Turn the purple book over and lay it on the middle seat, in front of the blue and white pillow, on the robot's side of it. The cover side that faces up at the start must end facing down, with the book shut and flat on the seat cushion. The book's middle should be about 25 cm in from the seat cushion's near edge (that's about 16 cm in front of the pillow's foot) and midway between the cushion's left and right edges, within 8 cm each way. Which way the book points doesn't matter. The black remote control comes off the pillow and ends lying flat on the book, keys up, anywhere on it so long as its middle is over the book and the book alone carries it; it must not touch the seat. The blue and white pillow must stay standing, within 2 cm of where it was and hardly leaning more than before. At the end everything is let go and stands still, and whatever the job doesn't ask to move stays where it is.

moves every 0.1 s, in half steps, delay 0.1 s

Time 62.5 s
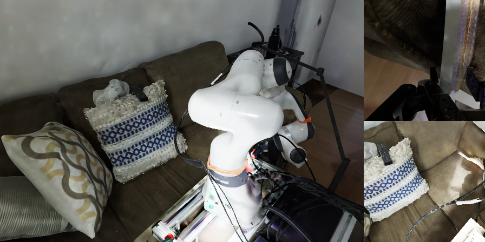C535 R643737525519556580499418557034e572598468

R485416516526496499491e539432478
R486430515521496500473e541442474
R488442511520496498479
R490452507516496499480
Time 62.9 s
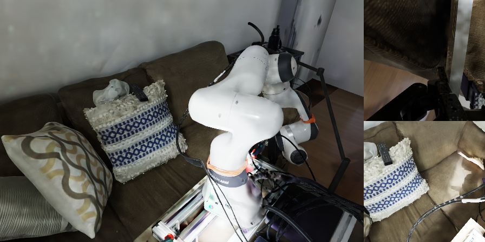C535 R642730527519549585498413550018e575593467

R489464502508496500486
R486470496503496500488
R485466495503496500488
R473456494503496500488e518444484
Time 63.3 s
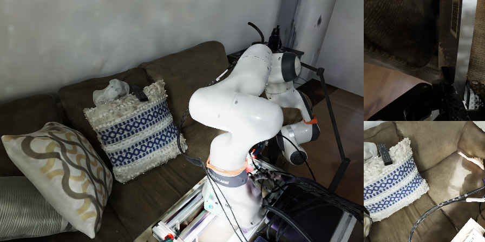C535 R642728528519545587498411546012e577591466

R464448492e515434484
R439440498499492501490
R419434503493490501490
R417436507493490501490
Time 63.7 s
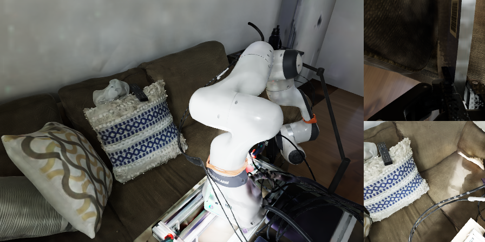C535 R638726528519546587496412547012e577587466

R407432511490488501490
R400430512489488502490
R410436508489488502490
R406432506487488501490e467402490
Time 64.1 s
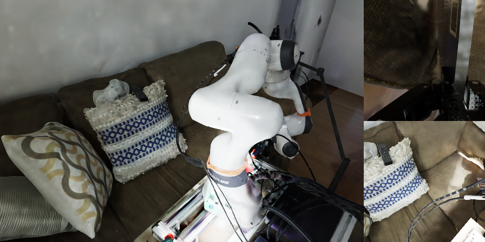C535 R627721529515551585494415552012e572579467

R405430505486486502490e464400487
R415434501487488501490
R412430501487486501490
R406428501484484501490
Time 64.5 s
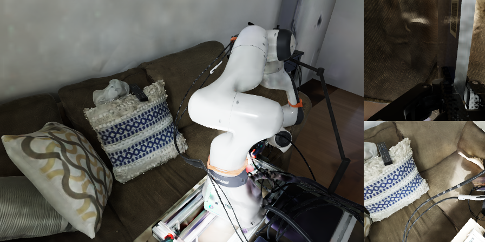C535 R616717531512557581492419558012e567570467

R408432499484484501490
R405428499482482500490
R402426499482482500490
R405426496482482500490
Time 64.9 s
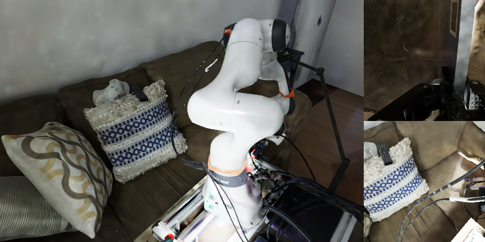C535 R604712532507565576487425565012e560562467

R402424496480482502490
R403424493479482503490
R408428494479484503490
R430438493486488505490
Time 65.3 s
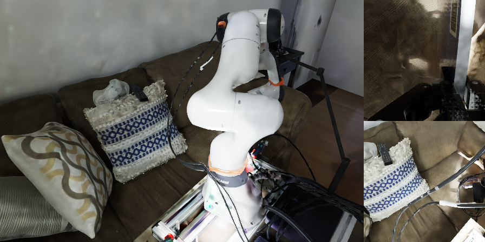C535 R592706532502574568481434573012e553554465

R439444495488488505490
R449450492490490504490
R454454490490492504490
R456456493491492502490
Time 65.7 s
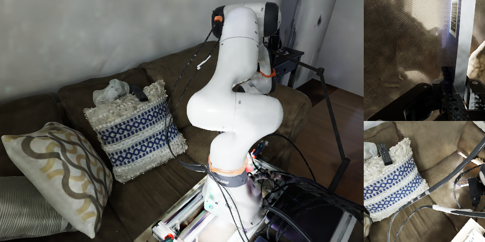C535 R584702532499579562477440576012e549549463

R458458495493492504490
R463458495496494504490
R466460495496494504490
R469462496496494504490
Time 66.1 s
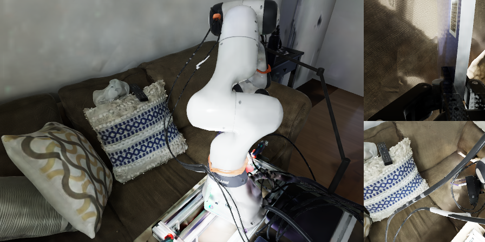C535 R580700532497581558475443578012e547547462

R469462496496494504490
R472464496497496503490
R478466496
R480468496
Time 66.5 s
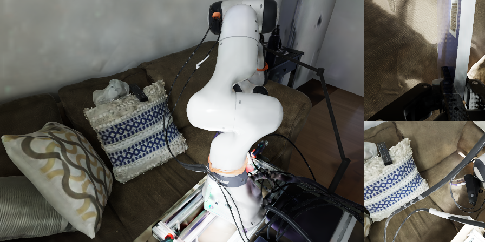C535 R577698532496583556473445579012e546546461

R485470495
R486470496
R488470495
R486470496
